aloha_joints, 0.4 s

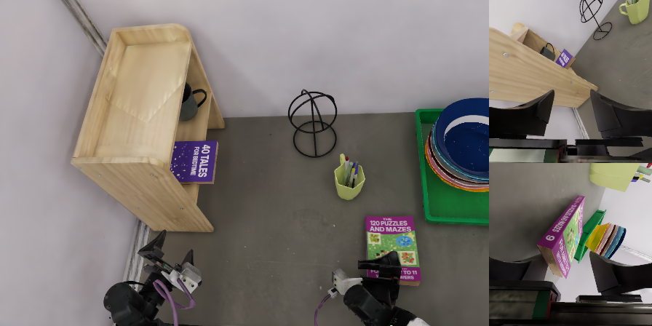R joints 55 76 21 5 49 -49, 252 -195 73, 85 -8 -52, 52 -2 85, 85. L joints 31 27 44 -32 50 57, 228 315 306, 93 -33 -18, -36 -63 -69, 76. Camera 2 -14 1154, 45 19 -87, 9 -98 -17
[0.538, 0.473, 0.768, -0.558, 0.879, 0.990, 0.89, 0.969, 1.324, 0.360, 0.084, 0.855, -0.860, 0.99]

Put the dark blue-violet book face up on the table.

[0.538, 0.473, 0.768, -0.558, 0.879, 0.990, 0.88, 1.179, 1.171, 0.542, -0.575, 0.856, -0.520, 1.00]
